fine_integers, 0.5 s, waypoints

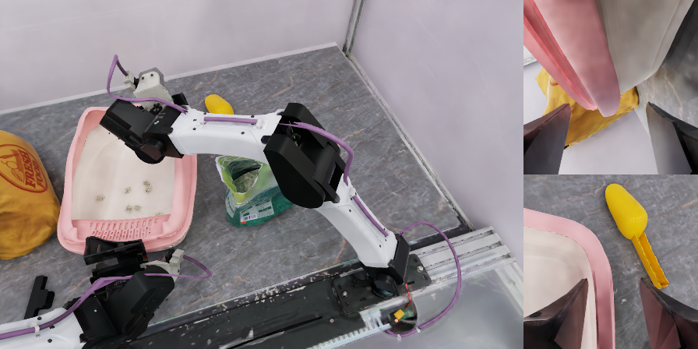R 444 9 142, 85 -33 -41, -20 -93 32, 52. L 209 234 79, 92 14 -36, -38 13 -92, 70. Camera -119 -2 745, 52 -16 -84, -30 -95 0
44420,852,14151,23537,-50,14259,5181,20887,23412,7924,-14129,14607,-8074,6965

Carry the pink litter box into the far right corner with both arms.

45012,1210,13550,23572,-112,14472,5262,21572,22301,8309,-13945,14891,-8500,7044
